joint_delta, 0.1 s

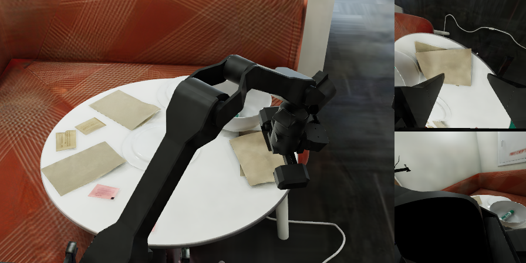R joints -40 135 101 -46 -13 39, 396 -280 55, 28 7 -96, -94 -20 -29, 86. Camera -437 -162 790, 79 5 -62, 6 -100 0

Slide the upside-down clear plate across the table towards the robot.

R500497502495500500501
